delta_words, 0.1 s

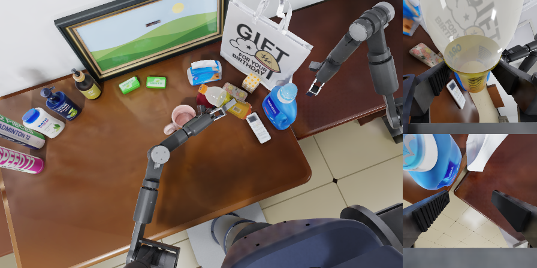R 419 988 435, 2 100 -2, 50 1 87, 74. L 108 1015 381, 77 15 62, 40 -88 -27, 62. Camera 1183, 1 97 25, 100 -1 0

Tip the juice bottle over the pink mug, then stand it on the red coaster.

R right 0 tipaway 0 L right 1 down 14 away 30 tipaway 14 cw 9 tipleft 22 close 15
